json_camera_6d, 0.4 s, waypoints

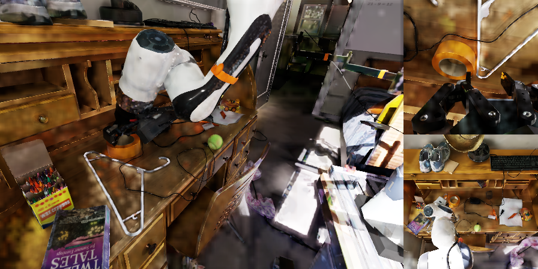R -249 9 610, -47 53 70, -47 52 -71, 51. Camera 445, 7 -87 -48
{"arm": {"position": [-0.249, 0.009, 0.610], "rotation": [0.747, 0.665, -0.001, -0.466, 0.523, -0.714], "gripper": 0.051}}

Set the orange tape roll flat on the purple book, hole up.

{"arm": {"position": [-0.303, 0.025, 0.690], "rotation": [0.748, 0.638, -0.185, -0.517, 0.385, -0.764], "gripper": 0.050}}
